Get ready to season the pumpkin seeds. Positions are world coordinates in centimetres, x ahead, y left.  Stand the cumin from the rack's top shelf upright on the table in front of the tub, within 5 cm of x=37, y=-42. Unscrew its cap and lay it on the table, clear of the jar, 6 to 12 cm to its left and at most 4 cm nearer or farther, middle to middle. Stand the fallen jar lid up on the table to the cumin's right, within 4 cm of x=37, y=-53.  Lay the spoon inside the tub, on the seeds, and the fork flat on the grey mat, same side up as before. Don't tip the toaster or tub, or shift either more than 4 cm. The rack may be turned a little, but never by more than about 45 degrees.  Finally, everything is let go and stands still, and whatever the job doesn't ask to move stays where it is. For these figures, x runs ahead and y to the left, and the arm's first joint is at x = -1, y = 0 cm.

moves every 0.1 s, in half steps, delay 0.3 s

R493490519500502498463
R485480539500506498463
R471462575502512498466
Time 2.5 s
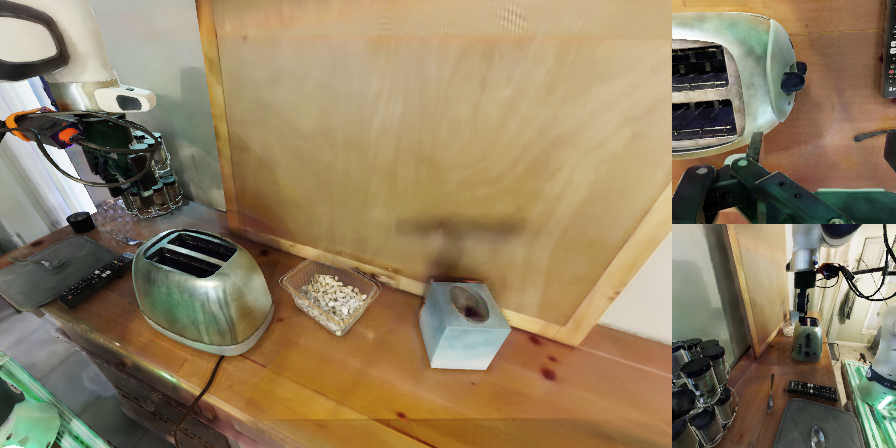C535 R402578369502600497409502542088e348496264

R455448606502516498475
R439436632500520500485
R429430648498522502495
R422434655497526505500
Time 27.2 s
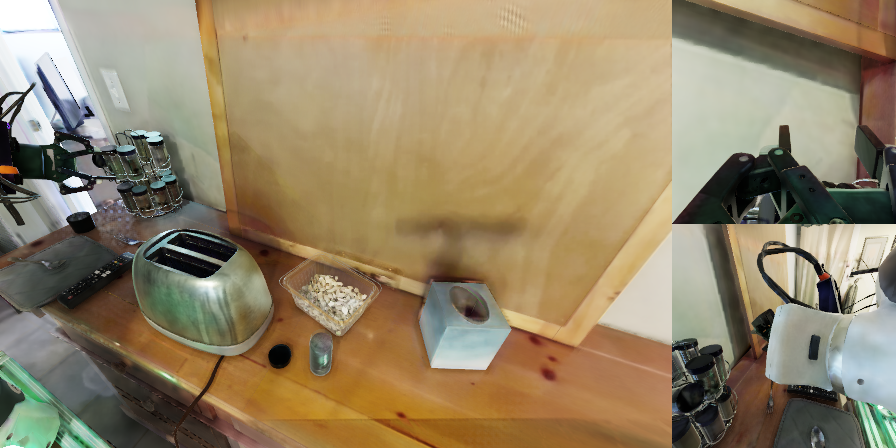C535 R363576413577529556493592462052e338495277

R367526570533470574500
R410536576518476552500
R440542584505478534500
R464530572500484516500
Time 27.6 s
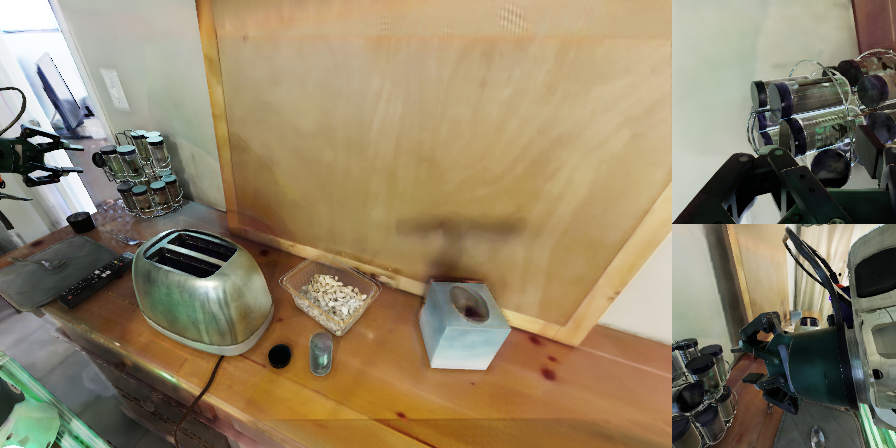C535 R339576419552537577467592479052e338497272

R472514557501486508500
R474502540503490508500
R472494528503494508500
R473492522503496508500
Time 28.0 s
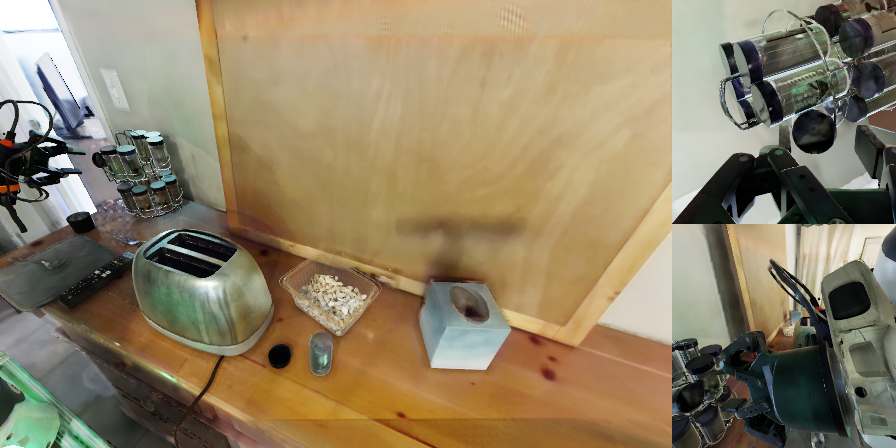C535 R334581427539539583458588479052e339494280

R475490520505496507500
R478492517503498508500
R481492519503498508500
R484494516503498506500
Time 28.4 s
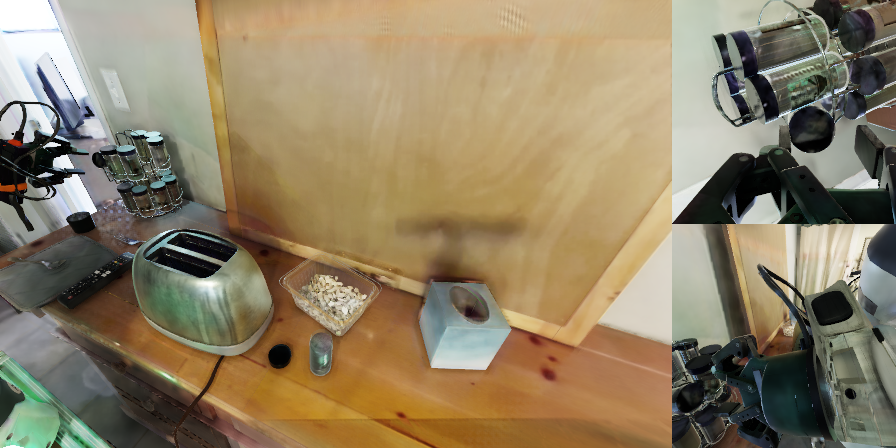C535 R333582429538539584458588477052e341493284

R488498512
R495500507
hold
hold
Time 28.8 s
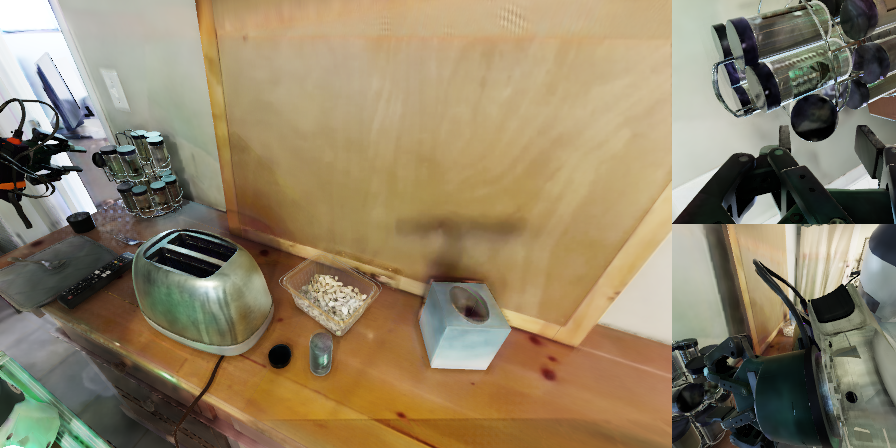C535 R331581430536539585457588478052e341493284

hold
hold
hold
hold
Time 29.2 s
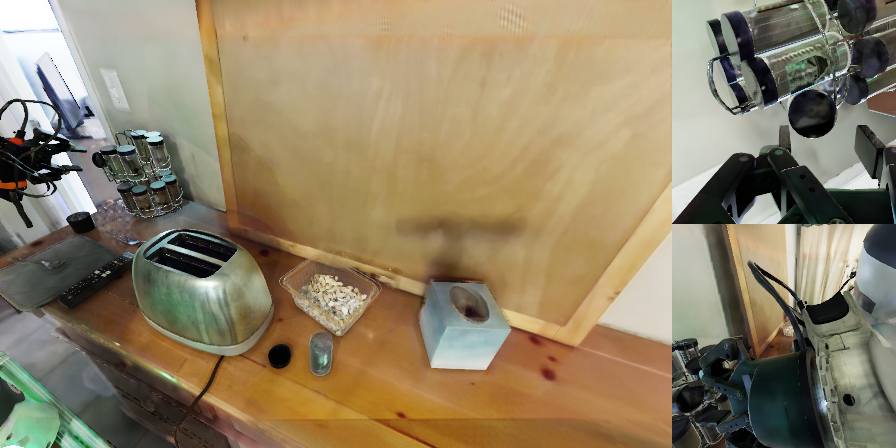C535 R330581431535540585456587478052e342493286

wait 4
R505502505500502502500
R510508513
R511512521
R512518529
R511522535
R508524537497500505500
R506522538497500505500
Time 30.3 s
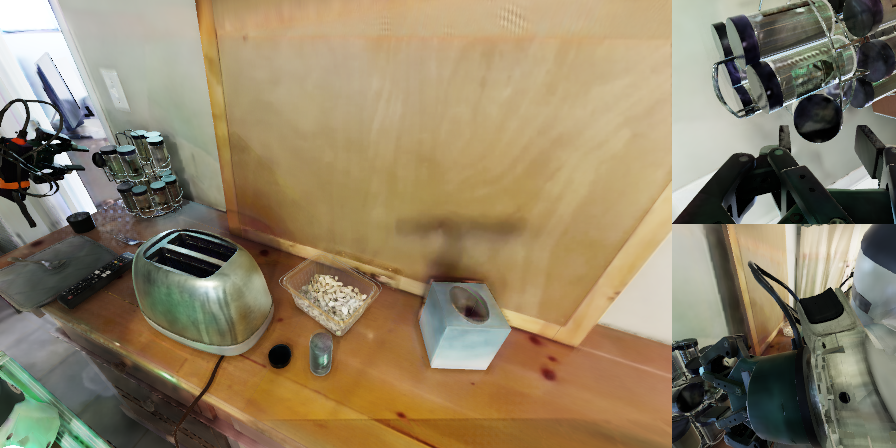C535 R332581432536538585456588479052e342493287

R503520534
R503520532
R502520530
R502516524
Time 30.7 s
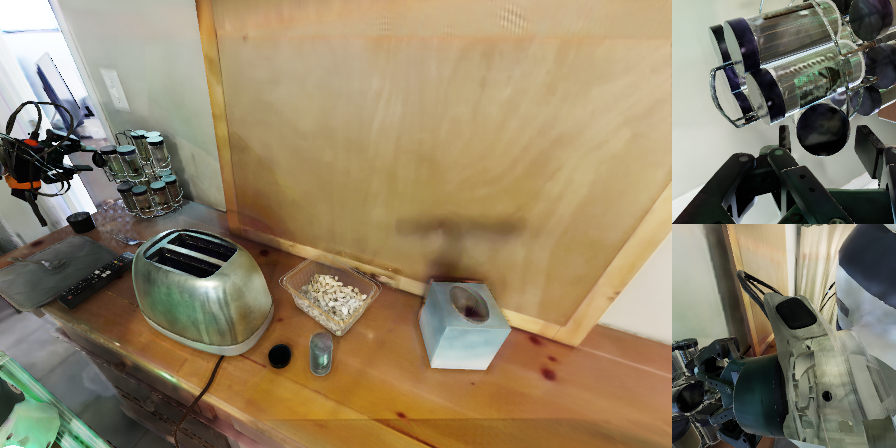C535 R334583436536538585456588480052e344492292

R501512518498498502500
R498508512
R497508508
R497506507
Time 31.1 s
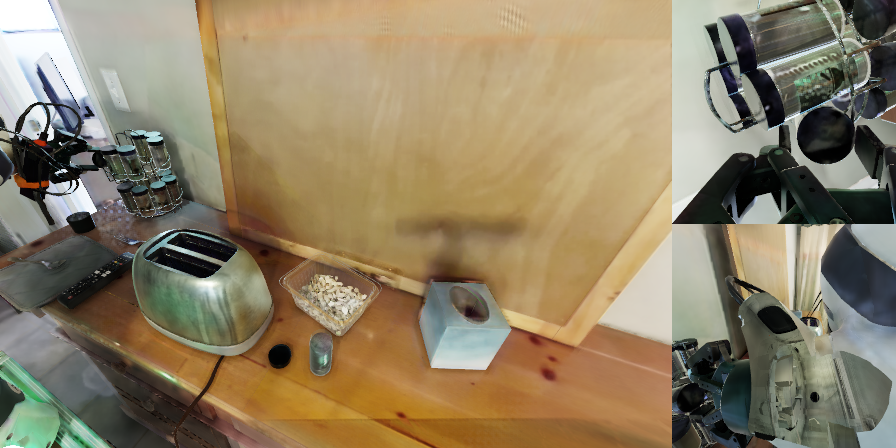C535 R335584439536538585456587479052e347492296

R499508506
R499508506
R499508506
R499506506
R501504504
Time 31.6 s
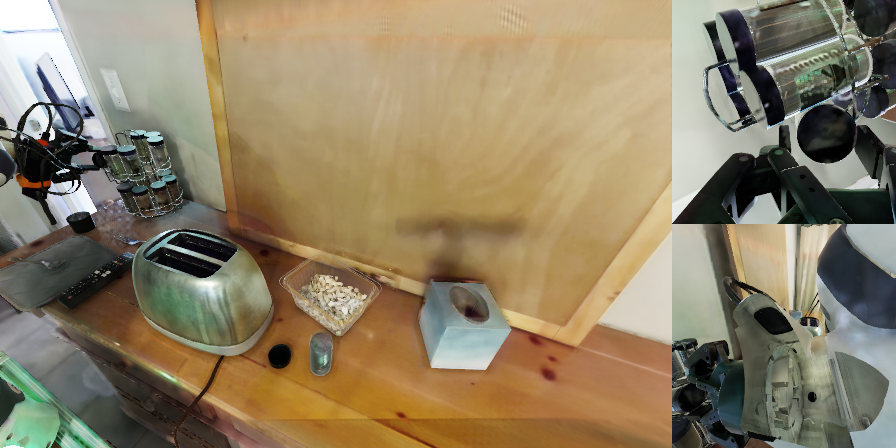C535 R335584439536538585456588479052e347492297

hold
hold
hold
hold
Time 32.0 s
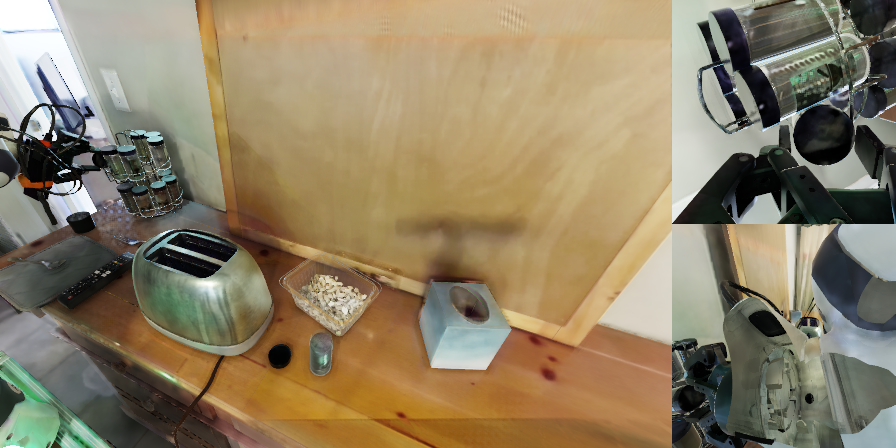C535 R334585440535539585455587479052e348492299

hold
R500498498500500498460
R500498498500500498460
R500498498500500498460
R500498498500500498460
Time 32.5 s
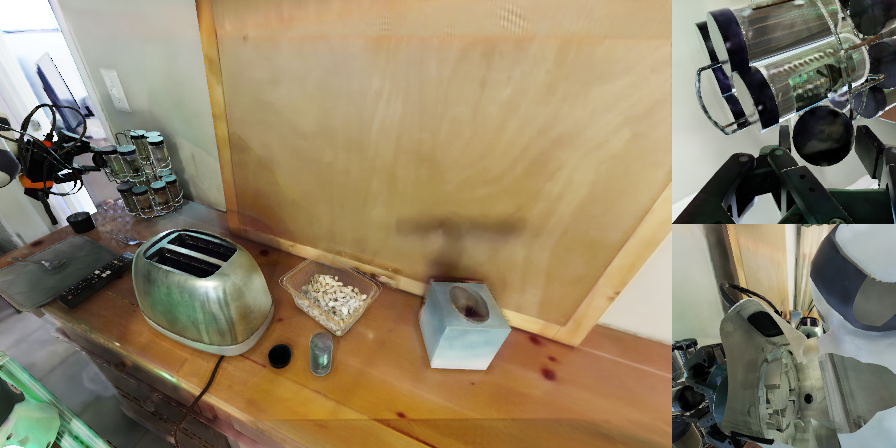C535 R334585440535539585455587478051e348492299

R500498498500500498460
R500498498500500498460
hold
hold
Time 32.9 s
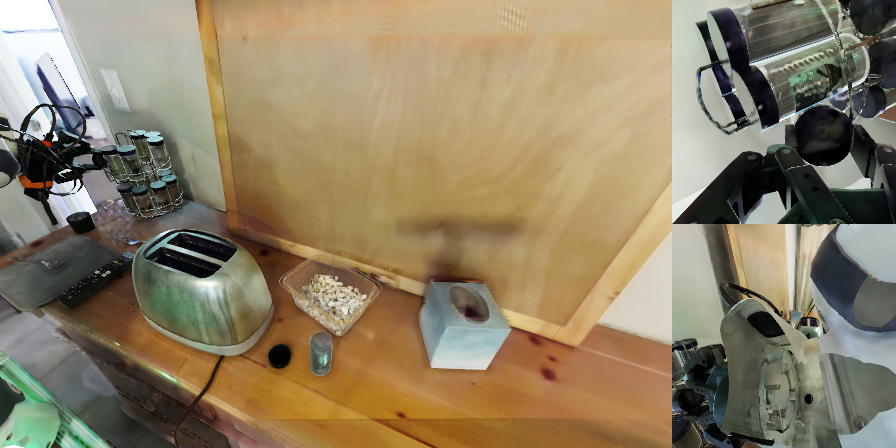C535 R334585440535539585455587478044e348492299

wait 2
R500476502501500496490
R499454504503500493490
R493432495505500493490
R490416485505500493490
R484398460505500493490
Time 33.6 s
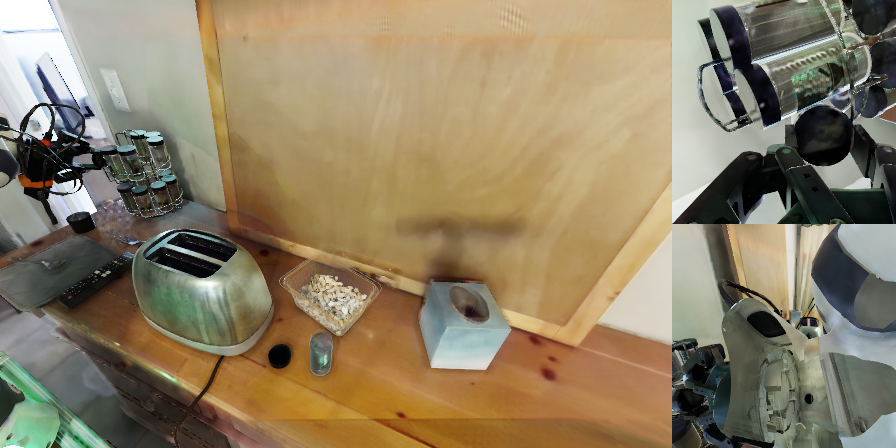C535 R334585440535539585456587478044e348492299

R479380440507500491490
R494380420505508491490
R512390403503516493490
R552416397498534500490
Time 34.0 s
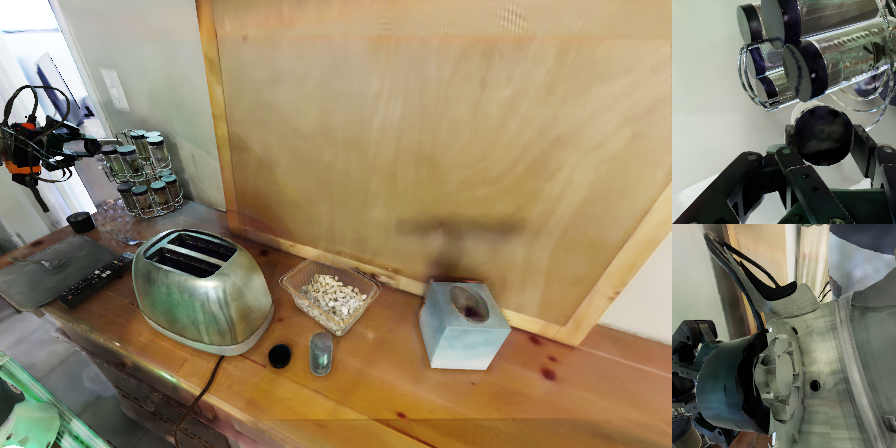C535 R333573439538535585461590480044e344493290

R588436398495548507490
R631462402491564509490
R654484407488572512490
R672498406486576512490
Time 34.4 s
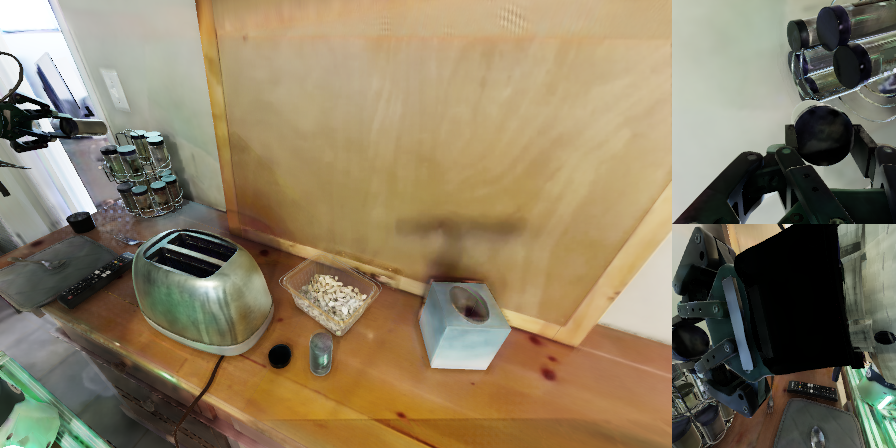C535 R334557428548534581461591485044e339496273

R680506405484576514490
R680506405486572518490
R678502405489568522490
R672500406492564527490
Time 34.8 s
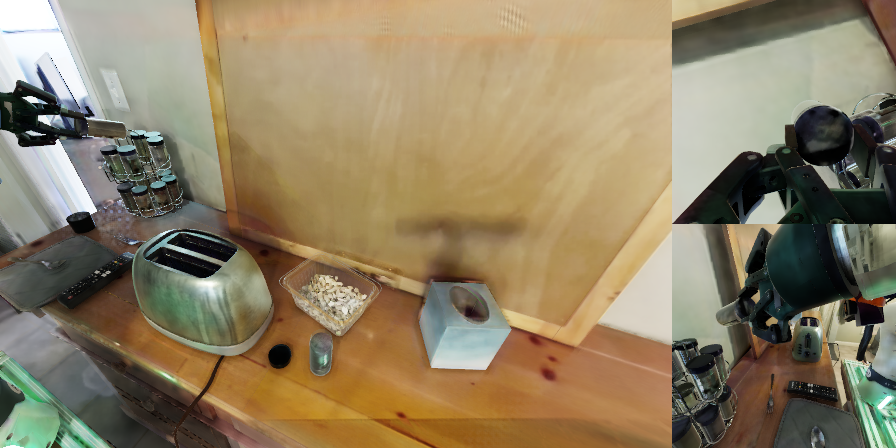C535 R357553413573539556454589498044e339498265

R666500405494562529490
R662500405497560533490
R658500406499558536490
R657502410502556540490
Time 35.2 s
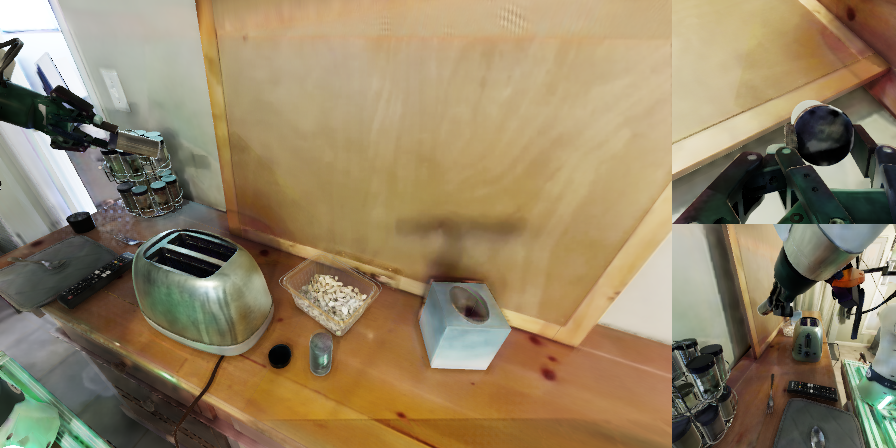C535 R385555398583550524447584512044e339498265

R655502413504554542490
R653502415506554544490
R654504417507554546490
R654506421509552545490
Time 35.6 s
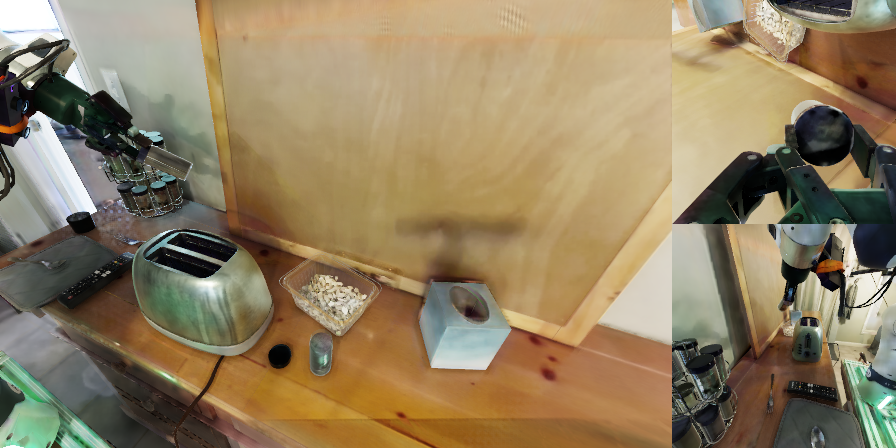C535 R409555383577564498439574529044e340498266

R655510425509552545490
R657514426511552545490
R659518428511552545490
R662522430510550543490
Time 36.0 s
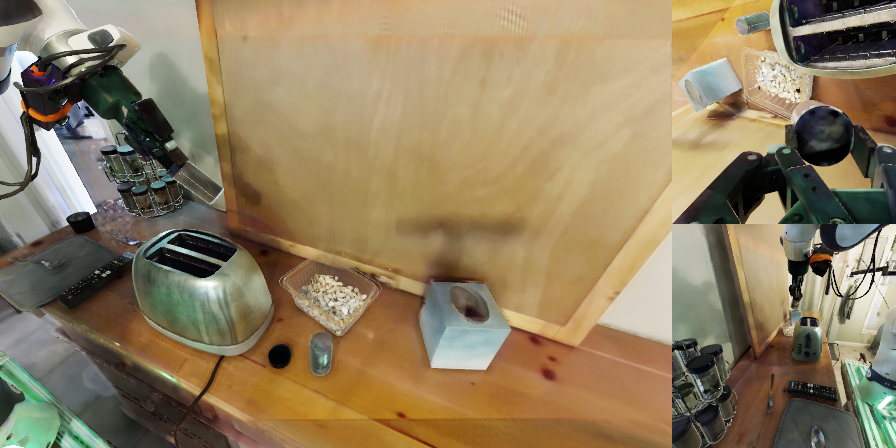C535 R432555367559579483436559550044e343496270

R663524429510550541490
R665530429511548537490
R667534429511548535490
R667540427511546533490
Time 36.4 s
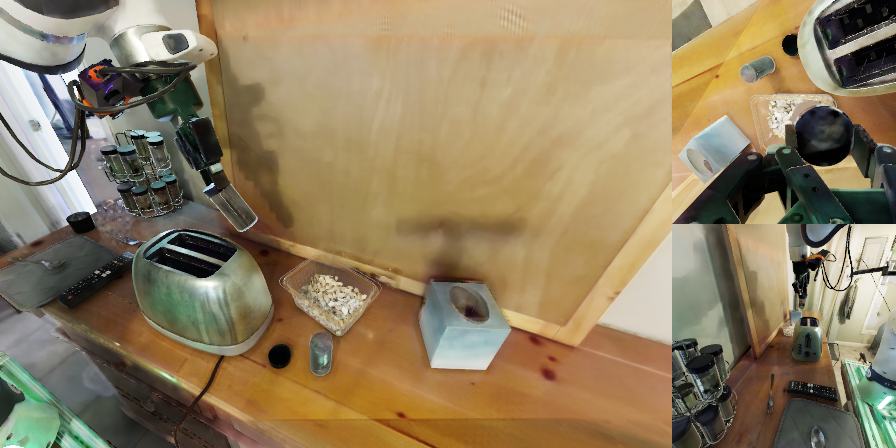C535 R455558353535590476441541569044e352492279

R667546427511546531490
R667554427512544527490
R667562427512542525490
R665572427511540521490
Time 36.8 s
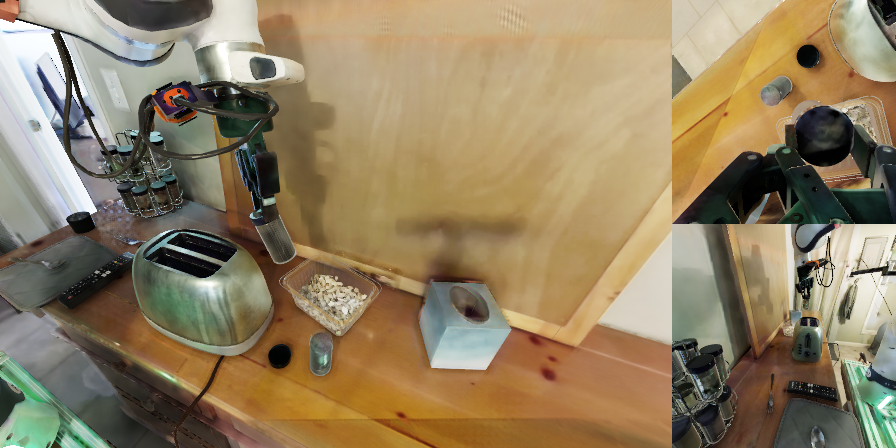C535 R474562342516596477452528583044e364490289

R665578427513540518490
R662590430513538516490
R658598432513538516490
R622622452511532517490
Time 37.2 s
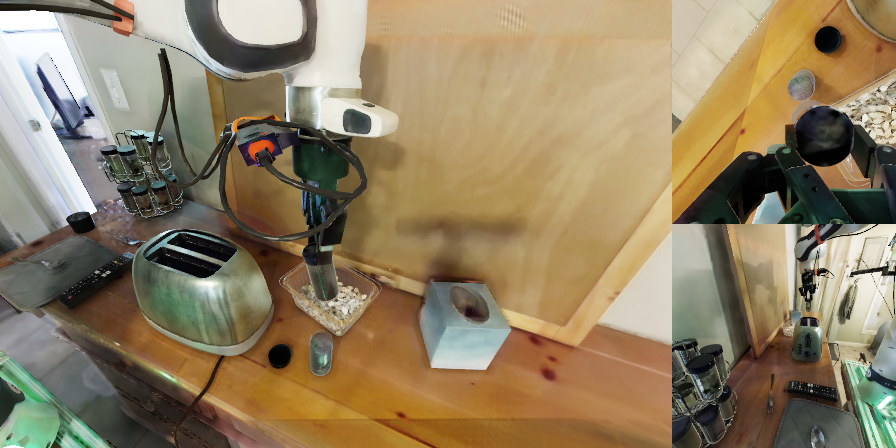C535 R498571328498599485471514595044e386494300

R587642471511524519490
R551640492506514515490
R529628506503508510490
R525606508
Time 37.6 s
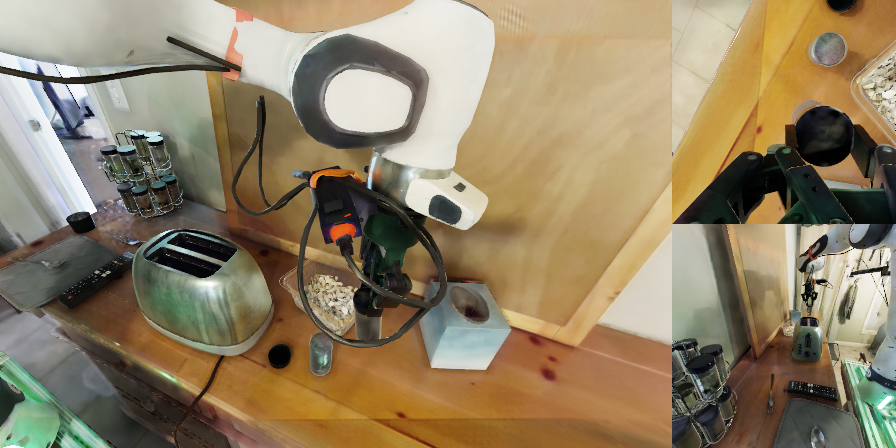C535 R515583319490599494486505599044e404503305

R525590506501504496490
R524570500501504494490
R521556495501504492490
R517546491501504494490
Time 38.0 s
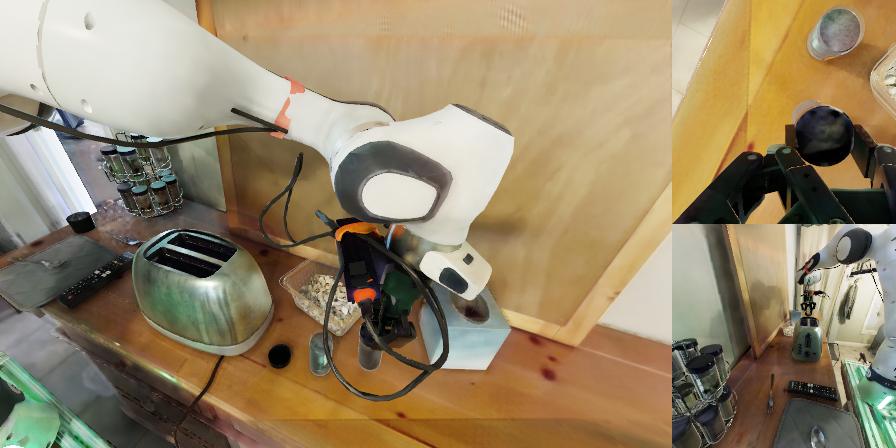C535 R519603319481598498492501600044e415511308

R513542492
R511532492
R513524492501502496490
R513520492
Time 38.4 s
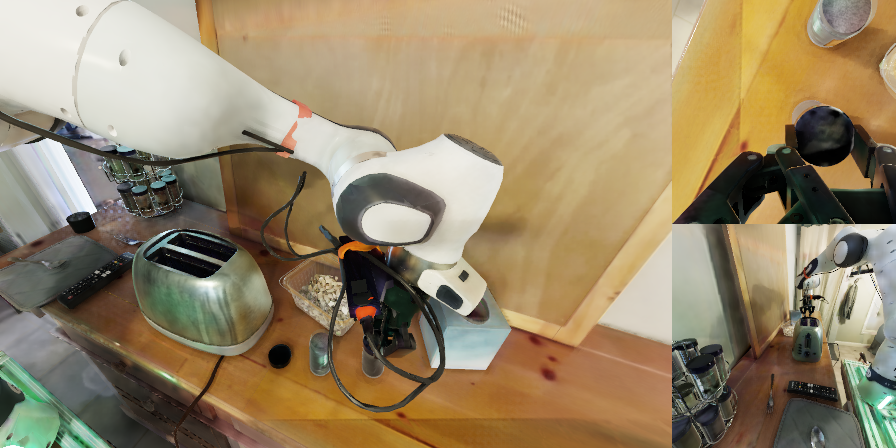C535 R521611320483599498492500600044e417513309

R511516492
R509516493
R509516493
R509516491
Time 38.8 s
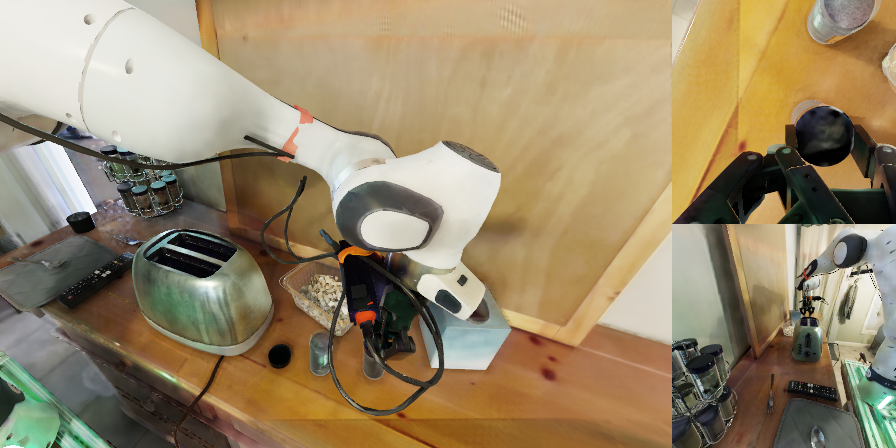C535 R522613320484599499492500600044e417514309

R507514491
R505512493
R502506498
R502504500
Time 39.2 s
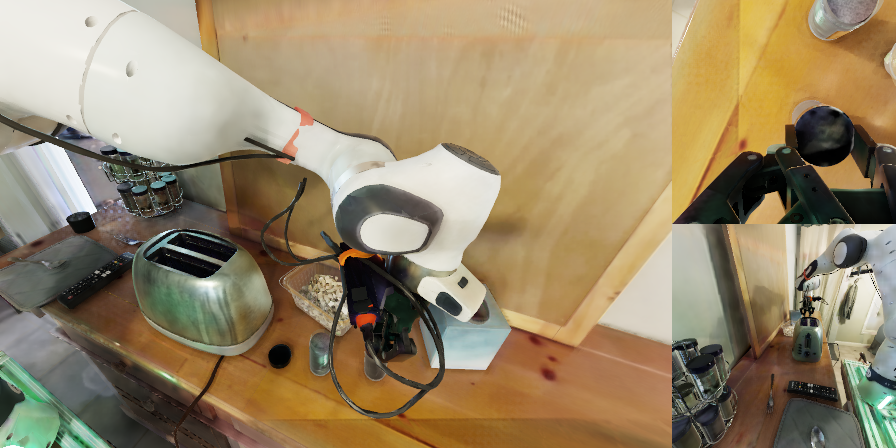C535 R523614319485599499493500600044e418514309

R502504500
R500504500
R500504500
R500504500
R500504500
R500504500
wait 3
R500504500498500500515
R500504500498500500515
R500504500498500500515
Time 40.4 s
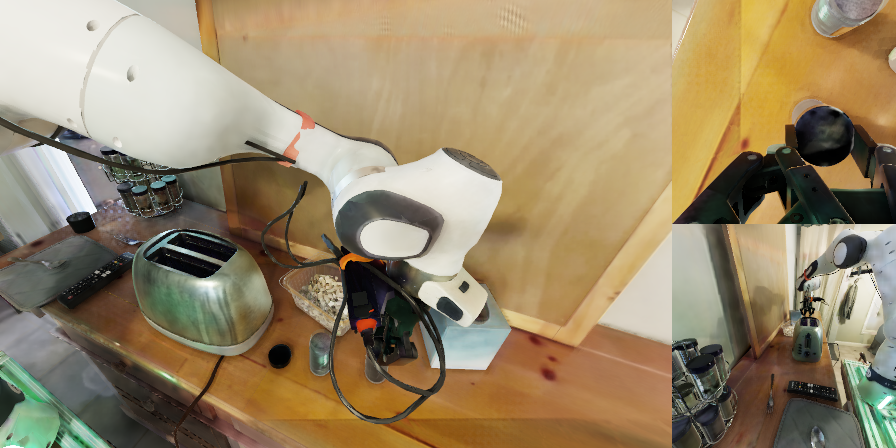C535 R523615319485599499493500600044e418514309

R498500500498500500509
R500490498
R500482498
R500480498
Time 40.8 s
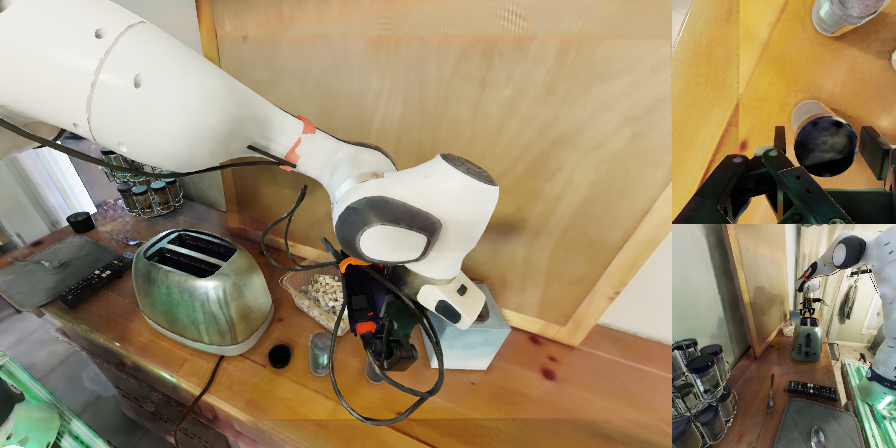C535 R523617319485599499493500600058e418515309

R500482498
R498484498
R495490497
R495496497
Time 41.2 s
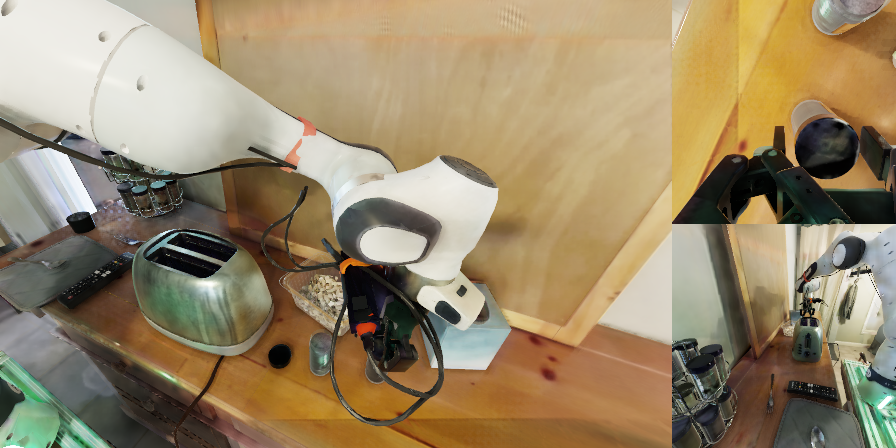C535 R523617319486599499493500600059e418515309

R500478500500502500500
R508458501500502498500
R501432508500502498467
R490416514500502498467
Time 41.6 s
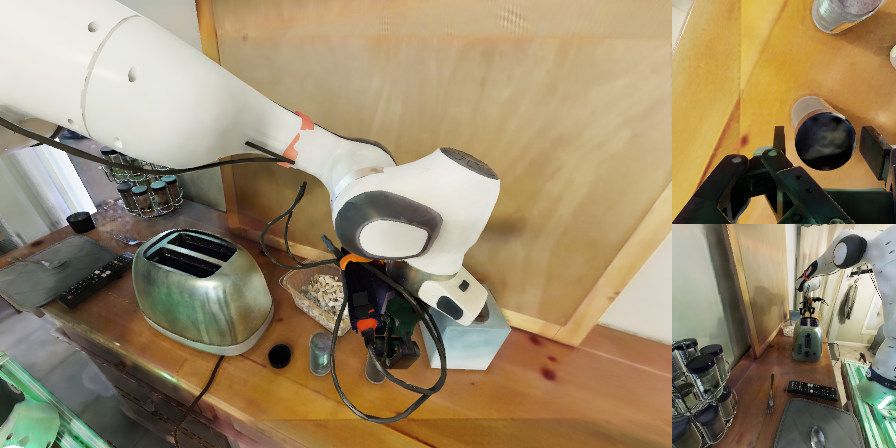C535 R524615319487599499493500600059e418514309

R443416537498504502469
R401424557499506506479
R370430576497508507489
R350434583497508505500
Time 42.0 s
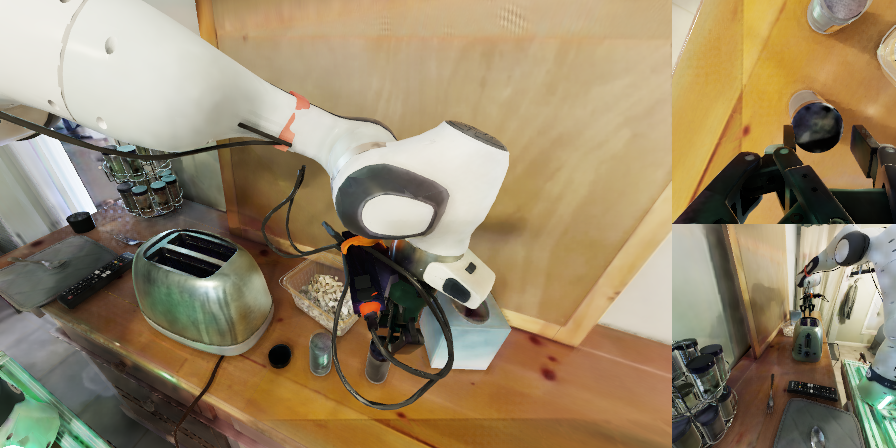C535 R524606320488599499492500600042e415511308

R343436584496508503500
R338436580496506501500
R333440577498506500500
R331446575498506498500
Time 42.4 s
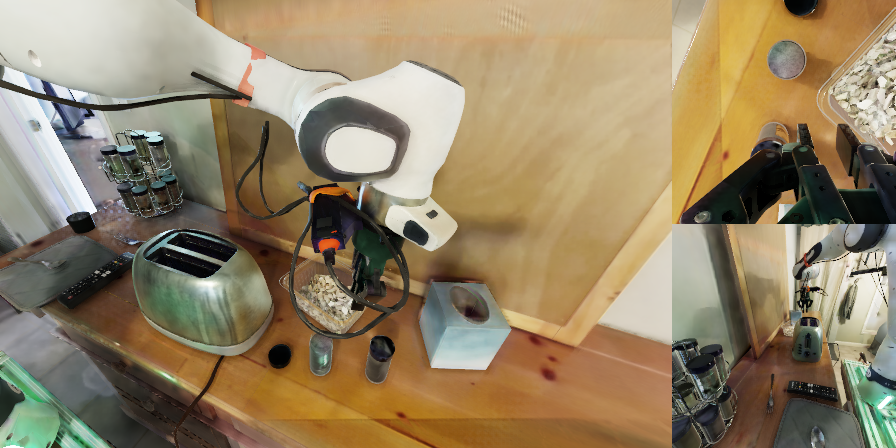C535 R509594331485599498495502600025e404503308

R329456574498506498500
R329464574496508499500
R329474574496508499500
R331480573497506496500
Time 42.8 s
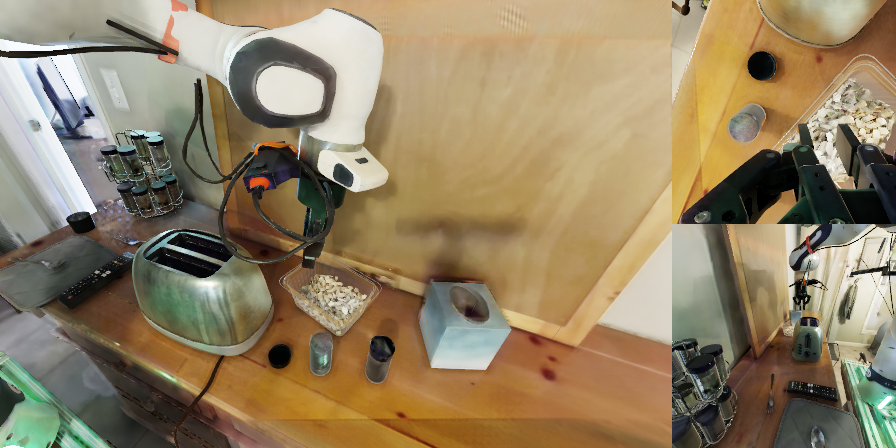C535 R487585345485599496497504600025e388495304

R333488573497506494500
R335494571499506494500
R337500571499506492500
R341506574501508492500
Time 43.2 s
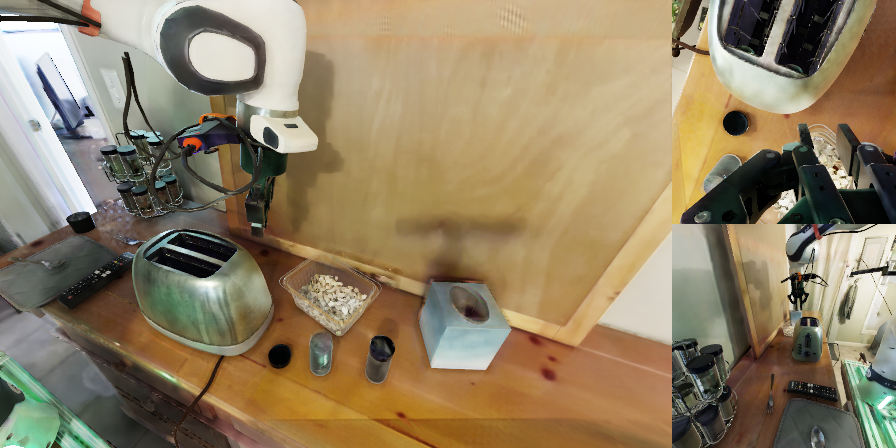C535 R463579358485599494499506600025e374491297

R344512578503508490500
R346518583504508489500
R345524585507508491500
R345526587509508493500
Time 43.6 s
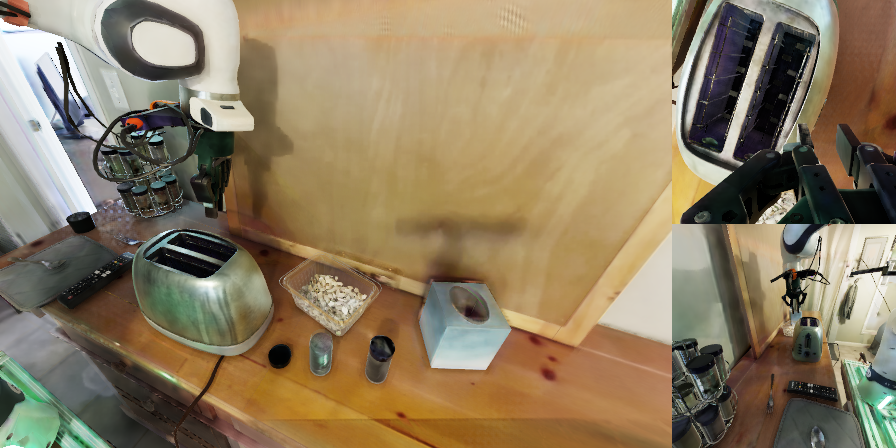C535 R438578369488599491500509600025e364490291

R345530587509508493500
R347534589509510495500
R347540587509510495500
R347546587507510495500
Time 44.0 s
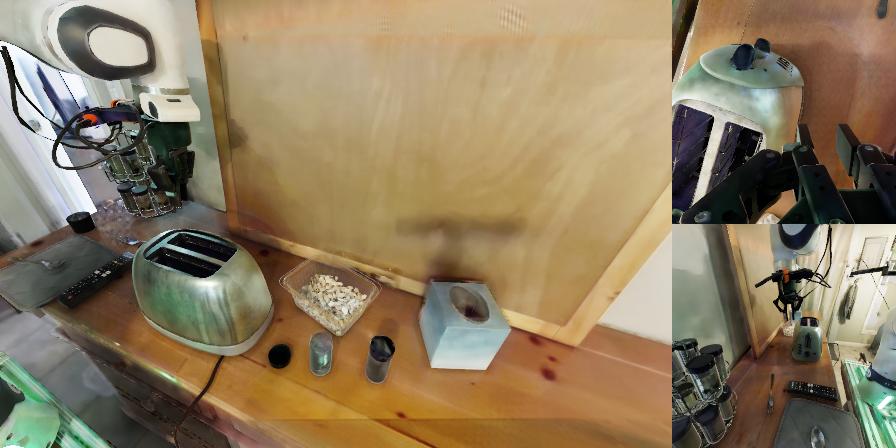C535 R415581381493599491502509600025e358490287

R350562581506510497500
R354578578506512497500
R378604562504512499500
R400624547502512502500
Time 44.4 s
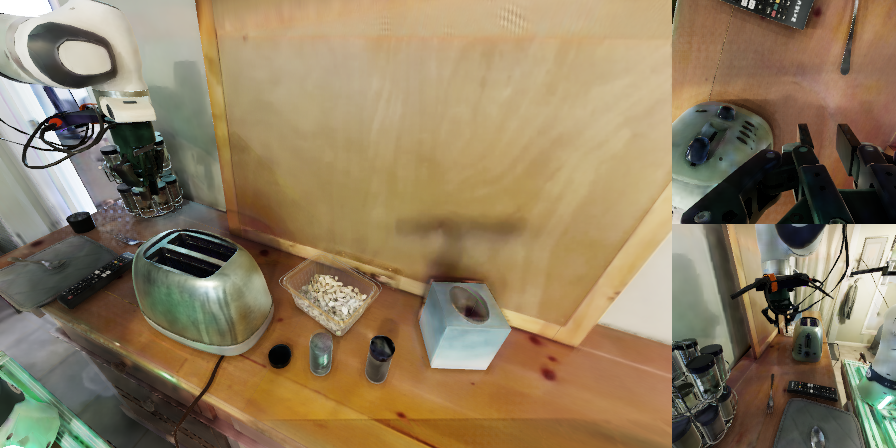C535 R392586393498600493505507600025e355491288

R429616541505512503500
R450600542508510503500
R474560542510508503500
R488528540512506500500
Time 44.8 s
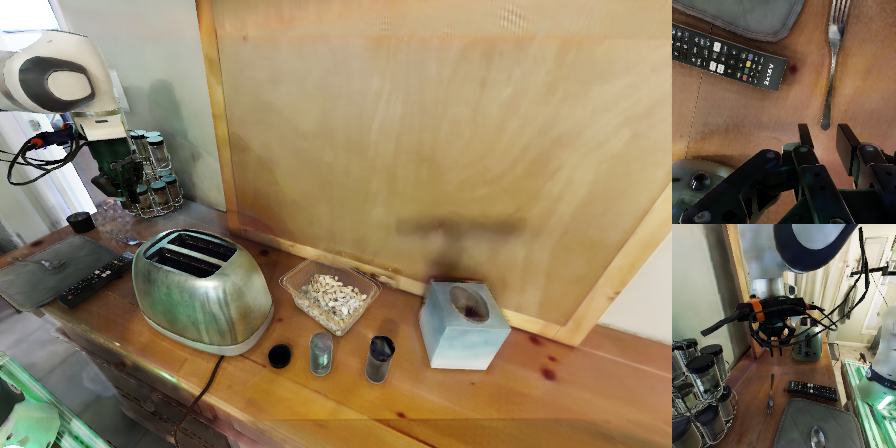C535 R374599400501600494508506600025e355490293

R494508531510504501500
R497500523506504501500
R496502517
R496502515
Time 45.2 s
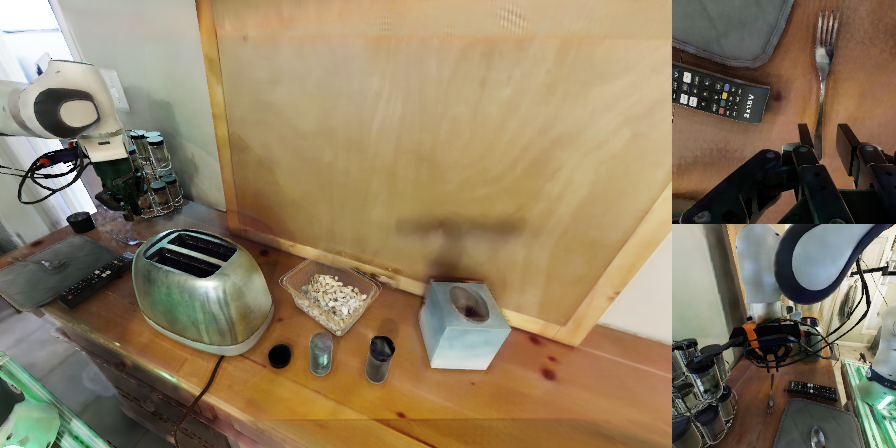C535 R370609404500600497510503599025e357491299

R496502515
R496502515
R496502513
R495502509
R495502507
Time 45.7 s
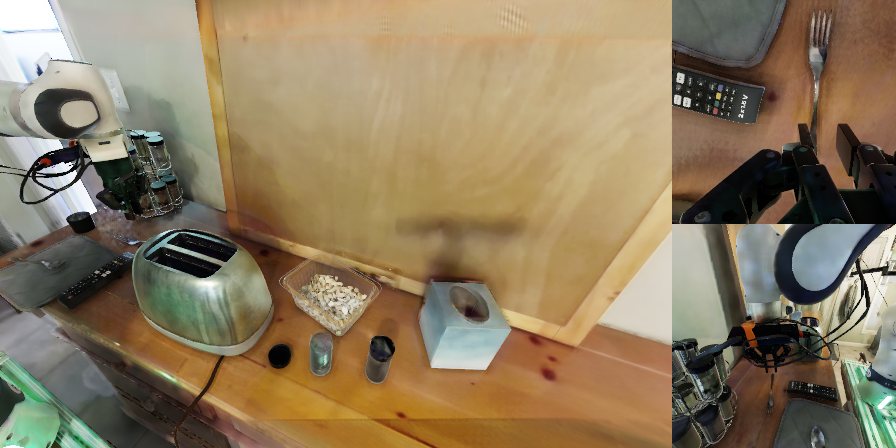C535 R370609405500600499511501599025e357491299

R497502505
hold
hold
hold
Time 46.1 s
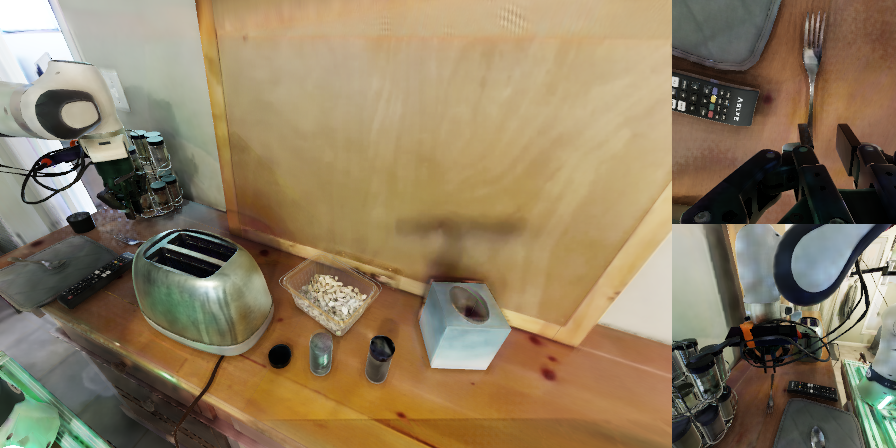C535 R369609406500600500512500599025e357491300

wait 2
R497524492498500500500
R496548486496502501500
R496578484494502501500
R497602482494502501500
R502604488
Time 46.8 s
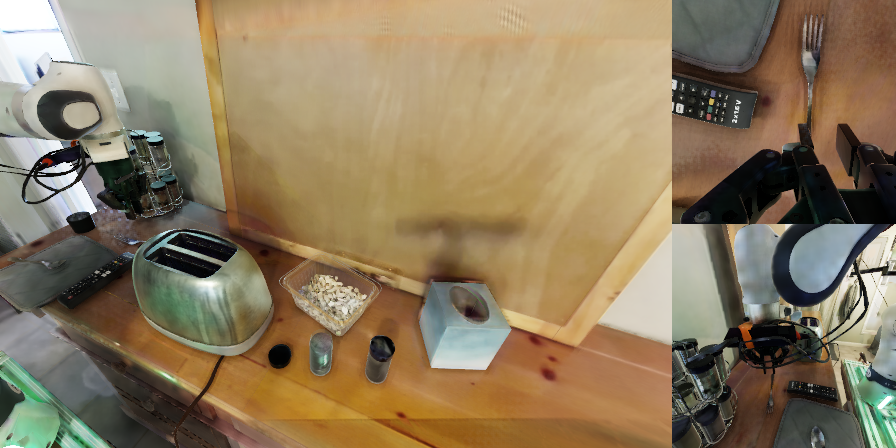C535 R369610407500600499512501599025e358491301

R507600495
R510580501501500496500
R511562504
R508546503503498495500
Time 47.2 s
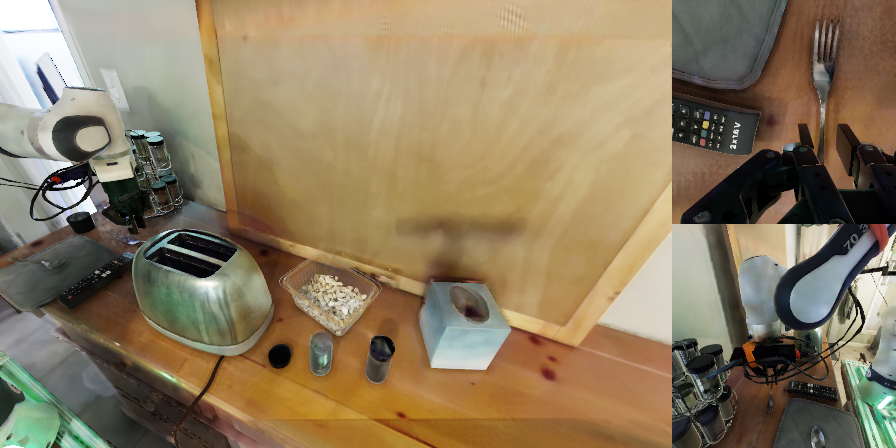C535 R367622406498600497513503599025e361492308

R508534501503496495500
R510520501503496495500
R510512499503496493500
R512506496503496493500
